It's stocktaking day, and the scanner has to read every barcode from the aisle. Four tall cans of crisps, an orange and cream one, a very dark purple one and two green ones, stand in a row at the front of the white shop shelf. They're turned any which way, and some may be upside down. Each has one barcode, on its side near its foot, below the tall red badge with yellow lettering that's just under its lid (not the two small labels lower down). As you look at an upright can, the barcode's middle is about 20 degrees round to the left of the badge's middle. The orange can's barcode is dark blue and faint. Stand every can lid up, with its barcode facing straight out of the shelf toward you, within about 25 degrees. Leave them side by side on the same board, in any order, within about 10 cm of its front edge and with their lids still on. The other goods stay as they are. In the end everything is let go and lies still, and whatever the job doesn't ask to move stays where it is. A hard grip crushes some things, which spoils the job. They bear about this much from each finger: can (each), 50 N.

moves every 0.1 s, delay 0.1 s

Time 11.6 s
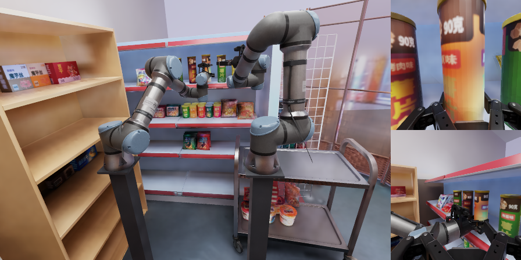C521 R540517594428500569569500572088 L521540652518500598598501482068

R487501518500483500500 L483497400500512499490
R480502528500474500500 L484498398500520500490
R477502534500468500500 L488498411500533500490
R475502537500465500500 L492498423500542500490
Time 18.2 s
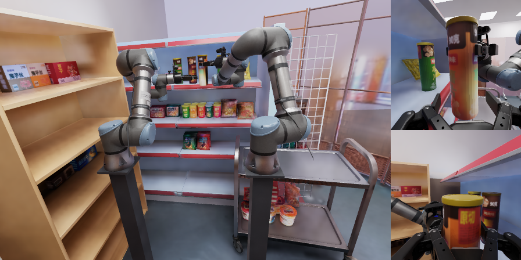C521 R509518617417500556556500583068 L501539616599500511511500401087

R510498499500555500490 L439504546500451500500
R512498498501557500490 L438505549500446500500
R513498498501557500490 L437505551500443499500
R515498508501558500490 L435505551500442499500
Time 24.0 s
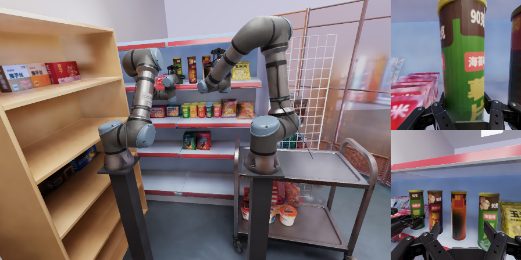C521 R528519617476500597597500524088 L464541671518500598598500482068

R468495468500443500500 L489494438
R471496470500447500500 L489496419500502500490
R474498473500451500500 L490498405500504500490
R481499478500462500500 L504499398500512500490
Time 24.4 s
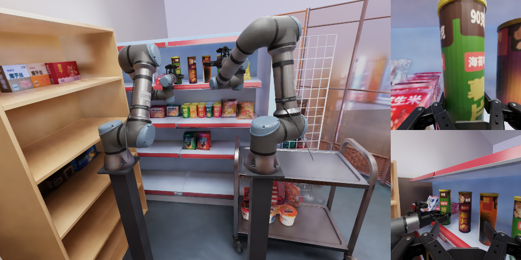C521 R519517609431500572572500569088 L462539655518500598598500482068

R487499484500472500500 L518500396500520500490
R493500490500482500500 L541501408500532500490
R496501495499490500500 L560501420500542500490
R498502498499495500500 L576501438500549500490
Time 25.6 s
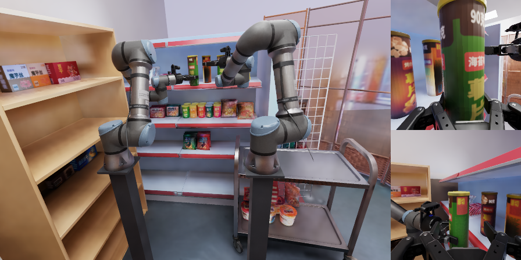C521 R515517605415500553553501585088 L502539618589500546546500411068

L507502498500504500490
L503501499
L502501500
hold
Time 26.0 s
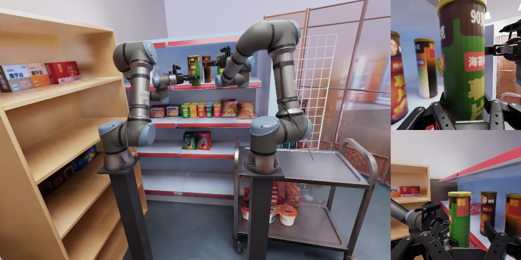C521 R516517605416500554554501584088 L504539617591500541541500409068

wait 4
R495499504
R490498509
R474498519
R460500529
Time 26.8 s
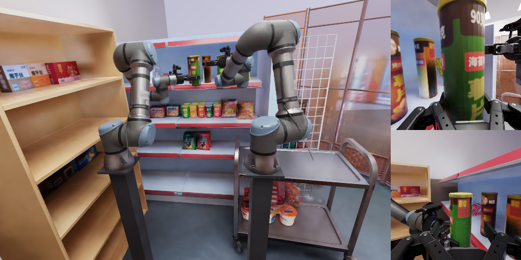C521 R514517606415500553553500585088 L504539618591500541541500409068

R451502534
R446502536
R453502531
R461502525
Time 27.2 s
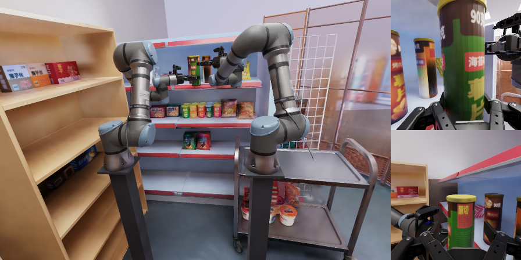C521 R502516614415500553553500585088 L504539618591500542542500409068

R472502518
R481503513
R488503509
R493503506
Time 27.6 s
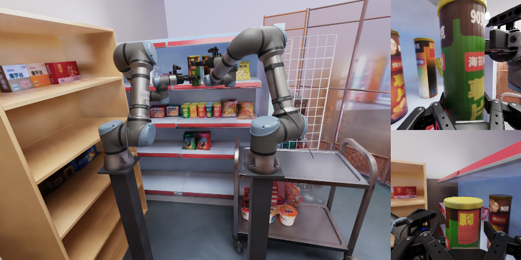C521 R496516617415500553553500585088 L504539617591500542542500409068

R497502504
R498502503
R499502502
R500502502
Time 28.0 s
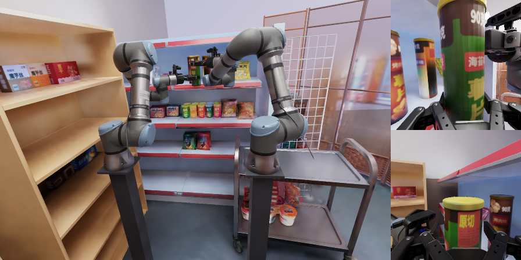C521 R495517618415500553553500585088 L504539617591500542542500409068

R500502501
hold
hold
hold
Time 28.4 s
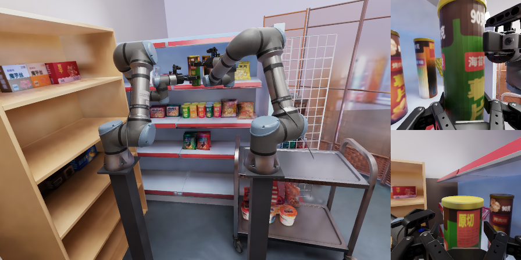C521 R495517619415500553553501585088 L504539617591500541541500409068

hold
R501500500500500500460
R501500500500500500460
R501500500500500500460
hold
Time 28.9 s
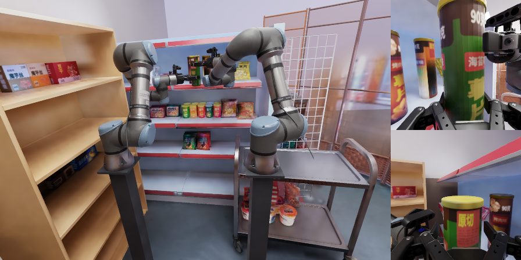C521 R495517619416500553553501584081 L504539617591500541541500409068

R500500500500500500463
R500500500500500500475
R500500500500500500475
R500500500500500500475 L500500500500500500519
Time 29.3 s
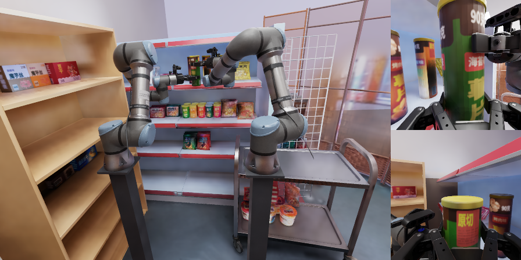C521 R495517619415500553553501585068 L504539617591500541541500409068

L500500500500500500519
L496500498500500500519
L493500497500500500519
L478500490500500500519
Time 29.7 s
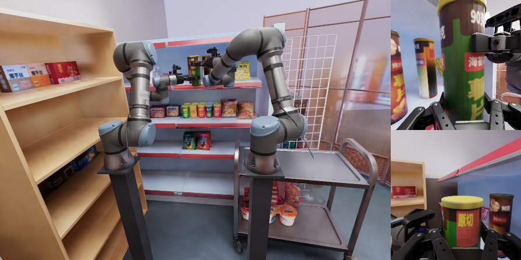C521 R495517619416500553553501584068 L504539617591500541541500409083

L464500483
L451493475500498500500
L443486469500496500500
R496499501501503500490 L442470462500492500500
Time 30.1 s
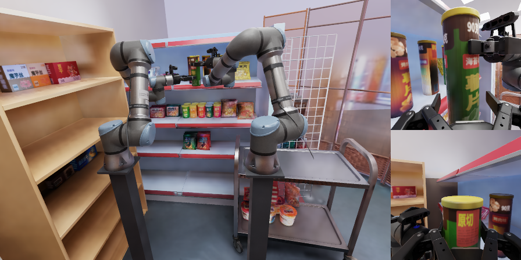C521 R495517619416500553553501584068 L497538614591500542542500409087

R491499502501507500490 L444456457500489500500
R479499505501517500490 L445443452499485500500
R469498507501526500490 L446434448499483500500
R457498509500537500490 L445429446499481500500
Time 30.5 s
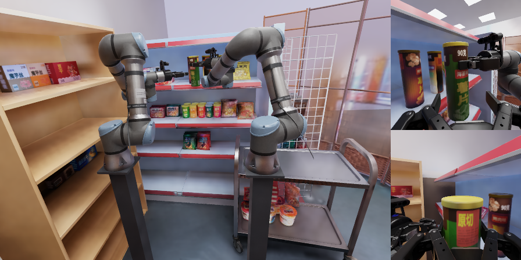C521 R492518620420500561561500580068 L481526603586500551551500414087

R448498511500546500490 L445426445500480500500
R443498512500552500490 L447429446500480500500
R440497512500555500490 L449432448500481500500
R440497522500557500490 L458445457500484500500
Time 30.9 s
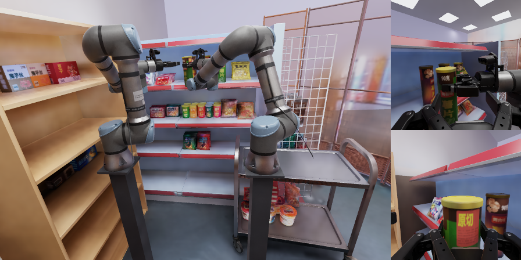C521 R481518624443500582582500557068 L470510592578500562562500422087

R439500533500558500490 L467456465500487500500
R446500554500554500490 L478472477500492500500
R454501571500548500490 L487484486499495500500
R470501585500535500490 L493492493
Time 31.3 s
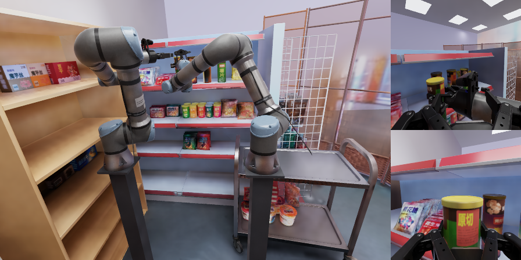C521 R466517635490500599599500510068 L461498582570500571571501430087

R485502595500524500490 L497497497
R497502596500514500490 L498499499
R505502595500508500490
R508503579500504500490
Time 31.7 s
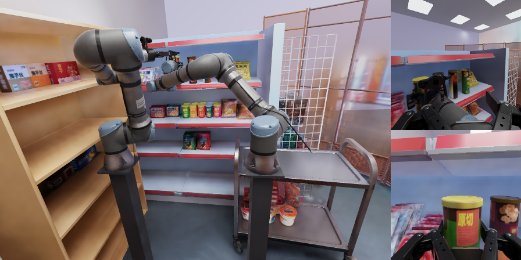C521 R462517655508500600600500492068 L460497581569500572572500431087

R508505563
R506508541
R504510525
R502510513
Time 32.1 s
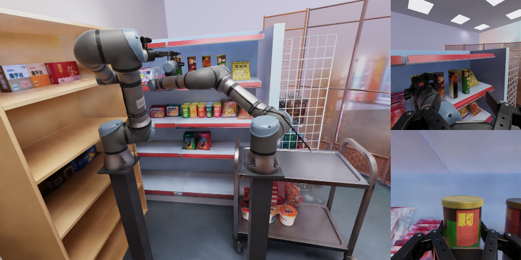C521 R463518672511500599599500489068 L460497581569500572572500431087

R501508507
R501506503
R500503502
hold
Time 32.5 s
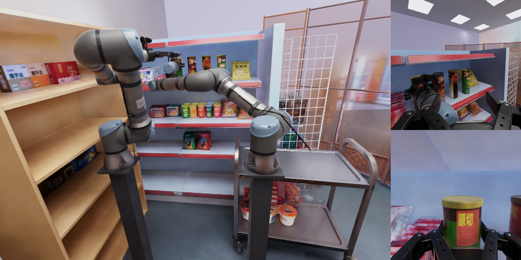C521 R463520673511500599599500489068 L460497581569500572572500431087

hold
hold
hold
R500500500500500500520
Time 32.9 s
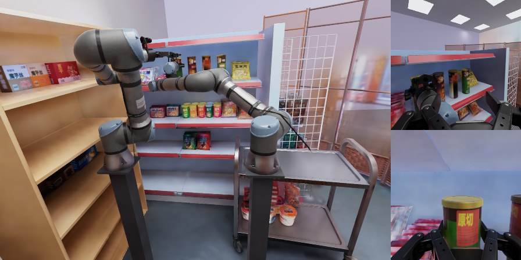C521 R463520673511500599599500489068 L460497581569500572572500431087

R500500500500500500520
R500500496500500500520
R499500492500500500520
R498501475500500500519
